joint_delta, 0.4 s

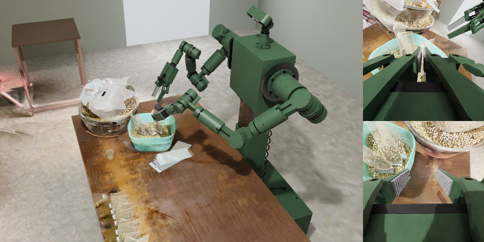R joints 130 -81 60 122 18 -123 -146, 447 -364 177, 51 5 -86, 10 -99 0, 60. L joints -133 -110 138 -67 -45 60 9, 518 -159 197, 13 -80 -59, -90 -34 27, 3. Camera 953 1475 1314, -28 -78 -56, -94 34 0

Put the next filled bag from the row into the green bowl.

R500500500500500500500501 L512486500554498463538519
